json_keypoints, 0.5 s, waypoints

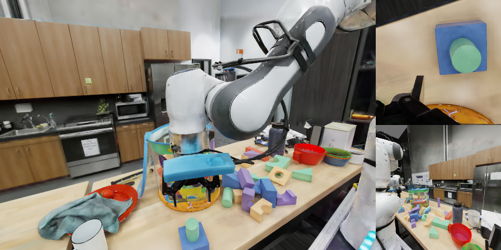R 301 431 154, -1 0 -100, 47 88 -1, 88. Camera 16 621 469, 80 -54 -27, -57 -82 -6
{"arm": {"points": [301.9, 431.6, 273.9, 275.8, 383.4, 154.2, 326.7, 479.1, 153.6]}}

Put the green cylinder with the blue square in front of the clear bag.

{"arm": {"points": [301.6, 431.4, 276.0, 276.0, 383.0, 156.2, 326.8, 478.8, 155.7]}}
